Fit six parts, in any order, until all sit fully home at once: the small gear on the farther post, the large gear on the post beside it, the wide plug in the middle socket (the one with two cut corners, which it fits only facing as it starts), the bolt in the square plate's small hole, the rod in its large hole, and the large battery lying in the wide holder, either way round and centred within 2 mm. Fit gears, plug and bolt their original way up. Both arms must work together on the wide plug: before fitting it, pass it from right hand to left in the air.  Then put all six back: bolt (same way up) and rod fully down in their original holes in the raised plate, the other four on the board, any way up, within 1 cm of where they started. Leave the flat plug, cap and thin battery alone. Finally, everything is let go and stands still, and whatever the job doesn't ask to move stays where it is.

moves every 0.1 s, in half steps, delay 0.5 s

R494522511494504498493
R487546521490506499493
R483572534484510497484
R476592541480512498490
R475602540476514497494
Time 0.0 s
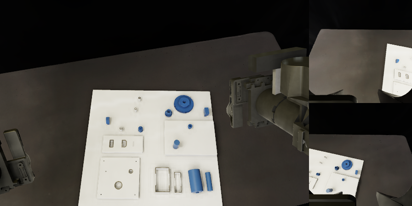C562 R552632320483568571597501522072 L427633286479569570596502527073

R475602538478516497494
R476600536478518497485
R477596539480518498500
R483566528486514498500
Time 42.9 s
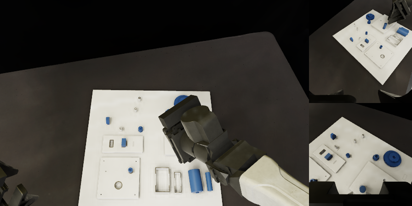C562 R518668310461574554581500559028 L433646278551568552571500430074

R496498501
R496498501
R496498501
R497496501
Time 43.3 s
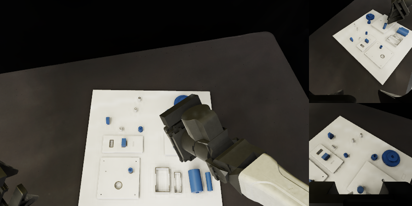C562 R518668311462575554581499558028 L433646278551568552571500430074

R497496501
R497496501
R497496501
R497496501
R497496501
R497496501
R499496502
R499496502
R499496502
R497496501
R497496501
R499496502
R499496502
R499508504
R496520505
R498532508
R499540504
R503542499
R508542494496502499500
R509544490
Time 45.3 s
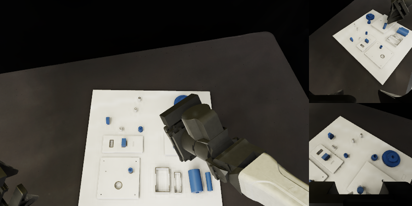C562 R518668312461574555581500559028 L433646278551568552571500430074

R512546489494502498500
R512544489494502498500
R512542487493502496500
R512540487493502496500
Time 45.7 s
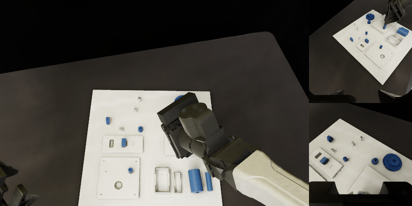C562 R516671314460572556581500559028 L433646278551568552571500430074

R513536485493502496500
R513532485495502496500
R516532484493502496500
R516530482493502496500
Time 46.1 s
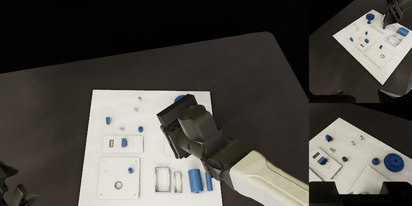C562 R516673315460572556581500559028 L433646278551568552571500430074

R516530482493502496500
R516530482493502496500
R514526483493502496500
R509516492
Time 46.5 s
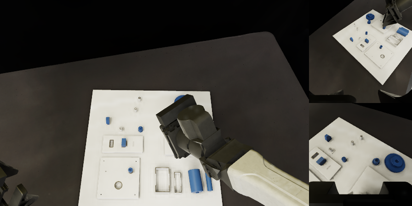C562 R515674315459572556581500559028 L433646278551568552571500430074

R505506497
hold
hold
hold
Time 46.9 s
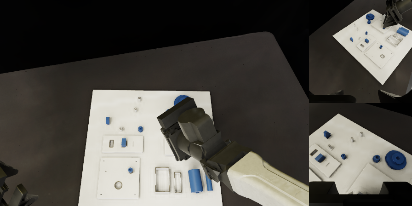C562 R517677313461574555581500559028 L433646278551568552571500430074

hold
hold
R500500500500500500473
R500500500500500500473
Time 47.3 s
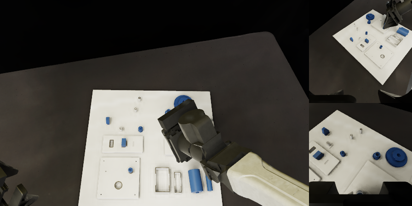C562 R517678313461574554581500558028 L433646278551568552571500430074

R500500500500500500487
R500500500500500500487
R500500500500500500487
hold
R499494502
R499488502
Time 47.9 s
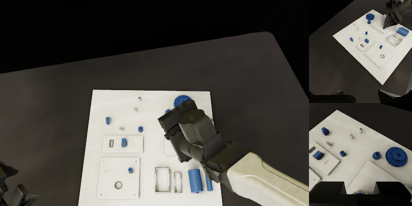C562 R517678313461574554581500558014 L433646278551568552571500430074

R499478504
R499468504
R498454506
R496442507
R494418505
R491400501502498501490
R468406481503488499490
R447426462499480497490
R439456441494476492490
R434476431491472489490
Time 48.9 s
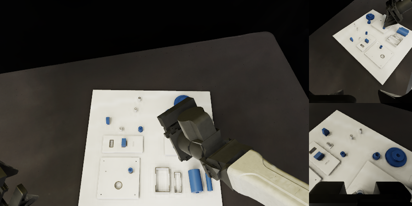C562 R517674313462576553581500558014 L433646278551568552571500430074

R435484433491474489490
R433490439491476489490
R453494456493482489490
R453494456495482490490
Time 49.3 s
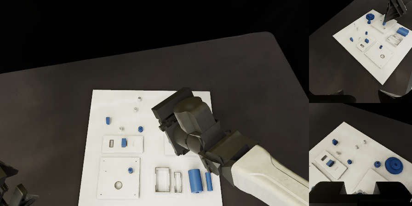C562 R509664309457575550576500565014 L433646278551568552571500430074

R448492454495482488490
R432488445495476488490
R444486457497482491490
R451490457497482491490
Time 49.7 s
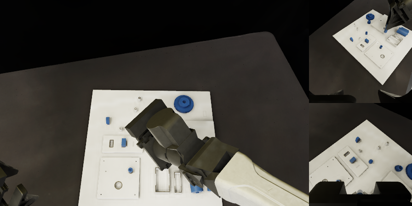C562 R499664301453578541567501574014 L433646278551568552571500430074

R455494458495482490490
R448496454495480490490
R453494456496482492490
R467504466496486492490
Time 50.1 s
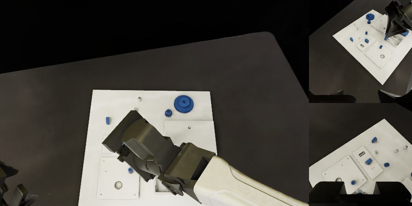C562 R489664294452581534558500582014 L433646278551568552571500430074

R478510478498490493490
R481516486497492495490
R481514486499492496490
R479506487501492498490
